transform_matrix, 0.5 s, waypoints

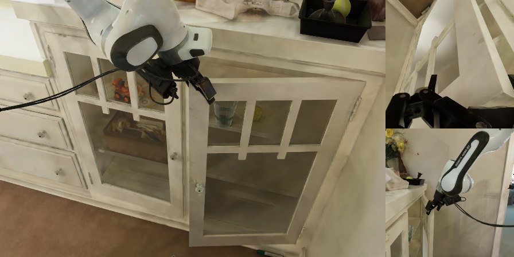R 709 12 -139, 41 -9 -91, 17 99 -3, 87. Camera 188 -477 404, 51 52 -69, 71 -70 0
matrix: -0.895 0.170 0.412 0.709 0.144 0.985 -0.094 0.012 -0.421 -0.025 -0.907 -0.139; gripper: 0.087

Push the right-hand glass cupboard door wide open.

matrix: -0.877 0.251 0.409 0.709 0.222 0.968 -0.117 -0.007 -0.425 -0.012 -0.905 -0.131; gripper: 0.088
